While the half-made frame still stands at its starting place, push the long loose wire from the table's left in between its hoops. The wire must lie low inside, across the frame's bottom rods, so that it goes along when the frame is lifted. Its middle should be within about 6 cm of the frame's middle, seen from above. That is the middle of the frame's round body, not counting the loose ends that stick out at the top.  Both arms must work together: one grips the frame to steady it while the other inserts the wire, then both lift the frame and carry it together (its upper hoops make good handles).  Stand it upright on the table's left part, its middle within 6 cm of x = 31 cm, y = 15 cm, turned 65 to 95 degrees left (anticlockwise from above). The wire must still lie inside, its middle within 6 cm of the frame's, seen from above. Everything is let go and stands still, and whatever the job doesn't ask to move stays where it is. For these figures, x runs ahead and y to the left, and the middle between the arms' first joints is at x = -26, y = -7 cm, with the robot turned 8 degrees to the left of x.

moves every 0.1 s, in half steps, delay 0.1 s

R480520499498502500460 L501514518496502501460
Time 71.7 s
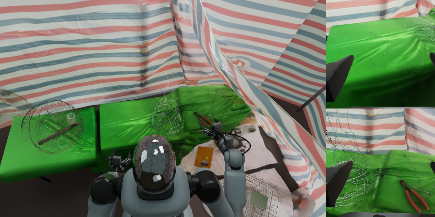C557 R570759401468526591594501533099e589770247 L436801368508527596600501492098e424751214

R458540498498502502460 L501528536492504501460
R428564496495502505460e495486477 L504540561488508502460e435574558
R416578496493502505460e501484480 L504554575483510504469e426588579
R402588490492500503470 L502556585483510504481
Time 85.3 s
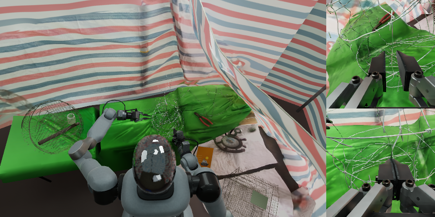C557 R523808408475535590597509524003e581782258 L481807432596527511499540408017e388761341

L520504499
L518504501
L516506498
L514506498
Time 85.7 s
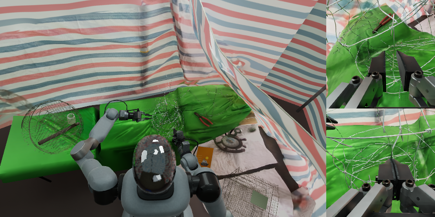C557 R523808408475535590597509524003e581782258 L485808432596527510499540409017e390764341

L514508498e513518496
L510506497e513518494
L505502497
hold
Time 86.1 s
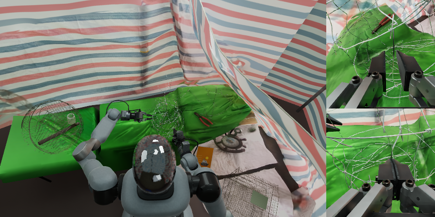C557 R523808408475535590597509524003e581782258 L487808432596526510499540409017e392765341

hold
hold
L500502498500500500482
L500502500500500500482
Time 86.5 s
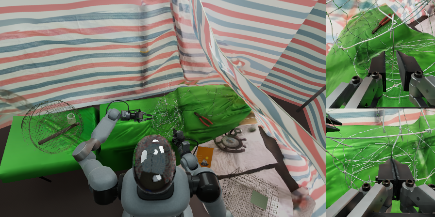C557 R523808408475535590597509524003e581782258 L487809432596527510499540408010e392765341

L500500500500500500490
hold
hold
hold
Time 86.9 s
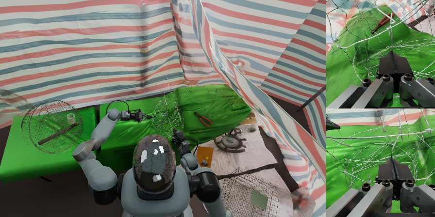C557 R523808408475535590597509524003e581782259 L487809432596527510499540408001e391765341

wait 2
R502478500 L500478502
R502458500 L500458500
R500442502 L500442502
R502440502 L500440502
R502462502 L502462502
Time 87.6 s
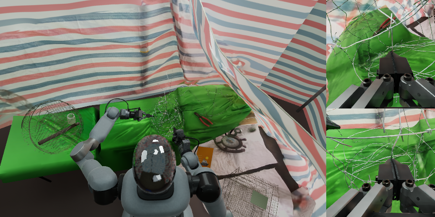C557 R522799408474536590597509524003e581783259 L487800432596527510498539408001e389764340

R502484502 L502482502e501504496
Le505508497
hold
hold
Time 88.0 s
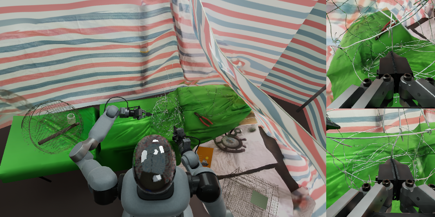C557 R522797408474535590597509524003e581783260 L487798432596527510498540408001e388764339

hold
R497496506500494500497 L488496496500492498499
R491494509502486500497 L477494491502484498499
R484492516504474499497 L463492479504474499499
R481490522505468497498e575480557 L455488474504468499499
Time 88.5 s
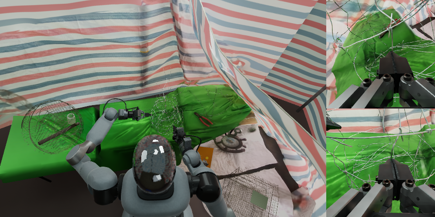C557 R520797409465534587593509535003e587782264 L483797431594525522510541409001e382763331

R482488528506466497498e577478571 L456488468504466499499
R481488532506464497498 L458488466506466499499
R481492534505464497498 L461490464506466501499
R481490538506466497498 L463490464504466499499
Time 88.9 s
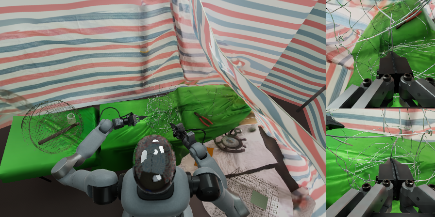C557 R514794414443532575581506559002e599778278 L473795426585523547534544417001e370760312

R478494539506466497498 L466492467504464499499
R476498541505464497498 L468498467504464499499e478482426
R474498543505464497498 L472498468504466499499e485488435
R474500545505466497498 L474500470504466499499
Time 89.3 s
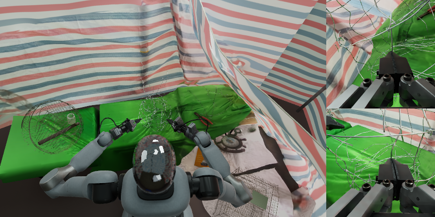C557 R507792421425530558562502579002e604776297 L465794421569520569556546431001e365756298

R471504546505466497498 L478504473504466499499
R469504546505464497498 L482506473502466498499
R465508548504464499498 L481508475502466498499
R463510551506466499498 L483510477505466497499
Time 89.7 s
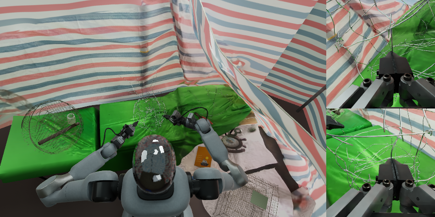C557 R499792428412530537538498592002e601774318 L459795417548517586572548450001e365757289

R461514551504466499498 L486518482505464497499
R461518551503466496498 L488522484503464496499
R459518551503466496498 L490522486503466496499
R459516549504468499498 L491520489502468498499
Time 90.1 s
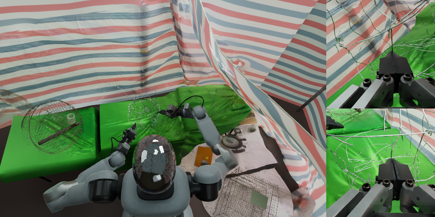C557 R490795437406530513512494599003e590770339 L454798415523513596584548473001e372766284

R475514535502480498498 L497516492502480498499e542546478
R482518528500486498498 L501518494502486498499e539538481
R479518521500484498497 L494518499502484500499
R479516523500486498497 L492516499500484500499
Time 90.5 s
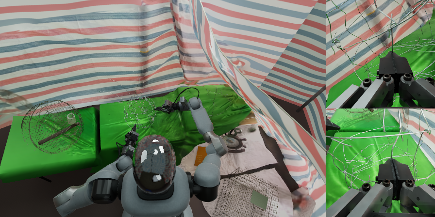C557 R484796443405530500497492600003e578764355 L453801414510511599587547486001e380775281

R485514518500488498497e463458549 L494514499500488500499
R494518511498494498497e483468532 L498518498500492500499
R501522506 L502520498
R502522502 L500520498
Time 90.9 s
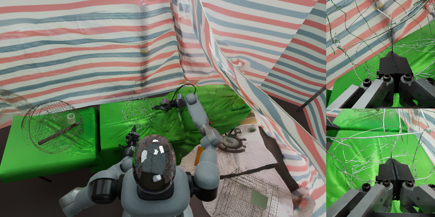C557 R481799445405531494491492599003e572759362 L453804414504511599588547492001e384779280

R502518502 L498516500
R502516502 L498516498
R502516502e496486512 L500516498
R502510502e501484510 L500510498
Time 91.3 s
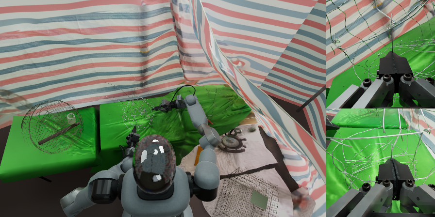C557 R481802445405530494492492599003e570759363 L452806414503510599588547492001e385780280

R504508501 L500506498
R504502503
R504500503
R504500503
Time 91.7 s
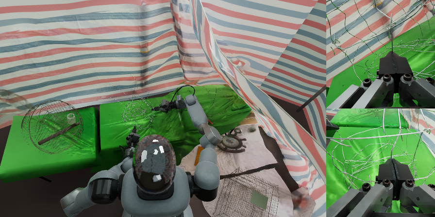C557 R481803445405531494491492599003e571757364 L453807414504511599588547492001e385780280

R504502503
R504502503
R504500503
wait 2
R502500502500498500526 L500502500500498500527
R502500502500498500526 L500502500500498500527
R500500500500500500520 L500502500500500500521
R495502493500498500505 L502500500500500500506
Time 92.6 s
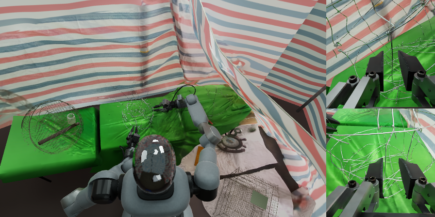C557 R482803446405531494492492599027e570757364 L452807414503510599588547493026e385780280

R497502494
hold
hold
hold
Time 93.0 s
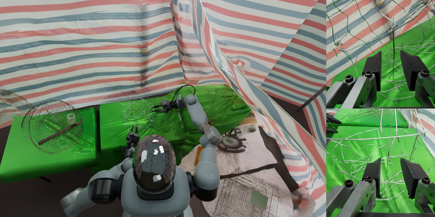C557 R482803445405531494491492599027e571757364 L452807414503510599588547493027e385780280

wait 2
R518494501 L499498482
R536488503 L497496461
R559480508 L498494439
R569472510 L500490427
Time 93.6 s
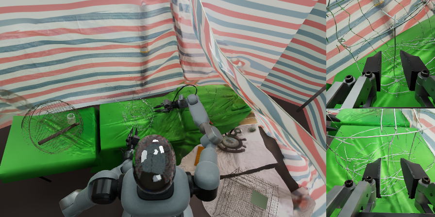C557 R488801445405531493490492599027e573756364 L452807407502510599588548493027e383778276

R565476509 L501490434
R553480508 L501492448
R528488504e522484501 L500492474
R510494503e514488502 L501496490
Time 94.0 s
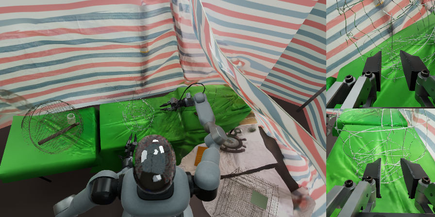C557 R498796446405530494491492599027e577754363 L452806396502511599588548493027e381774271

R502506500 L500496498
hold
hold
hold
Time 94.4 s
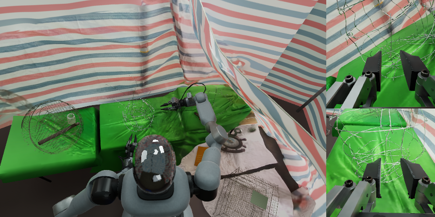C557 R498797446405531494491492599027e579752364 L452806396502511599588547493027e380773270

hold
hold
hold
hold
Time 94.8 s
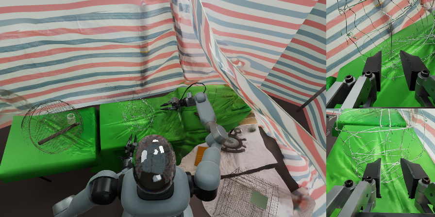C557 R498797446405531494491492599027e579752364 L452806396503511599588547493027e380773270

hold
hold
hold
hold
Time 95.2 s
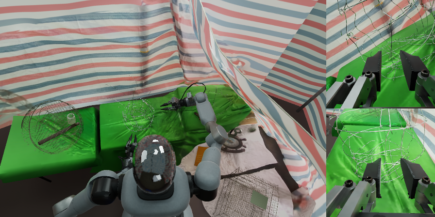C557 R498797446405531494491492599027e579752364 L452806396503510599588547493027e380773270

hold
hold
hold
hold
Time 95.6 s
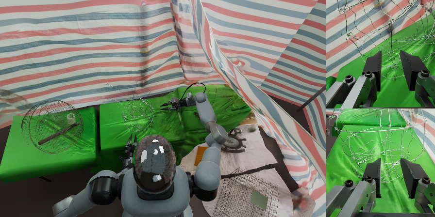C557 R498797446405531494491492599027e579752364 L452806396503510599588547493027e380773270

done
